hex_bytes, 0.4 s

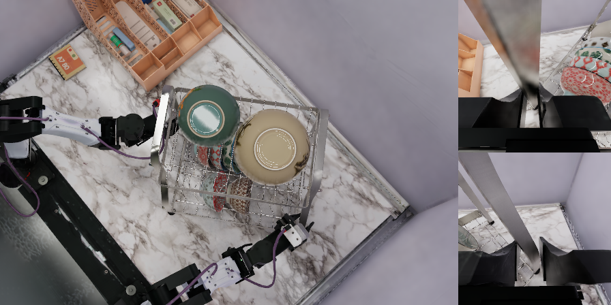R 207 1448 184, 81 7 59, 59 -1 -81, 31. L -132 1450 489, 86 17 49, 49 1 -87, 19. Camera 1592, 0 97 25, 100 0 0

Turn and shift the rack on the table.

7F08237447897FA7FBC1980F7EA89678F7FE813FC7
